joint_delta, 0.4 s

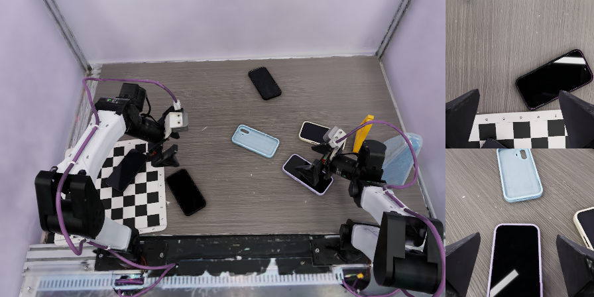R joints -11 60 11 20 -58 -23, 256 -214 85, 62 74 -25, 76 -65 -3, 89. L joints -9 84 69 -62 45 72, 264 166 153, 4 -72 -69, -100 -6 1, 89. Camera -202 12 948, 50 3 -86, -2 -100 -4

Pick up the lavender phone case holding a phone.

R497534476552494487501 L470530529482453509501
